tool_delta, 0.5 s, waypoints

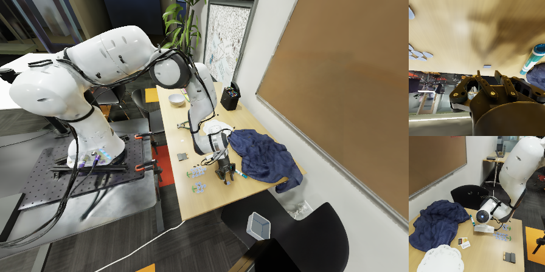R 225 724 318, 34 70 -63, 87 2 48, 48. Camera 754, 7 73 68, 99 -10 0

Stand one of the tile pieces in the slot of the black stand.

R513502515499502501500
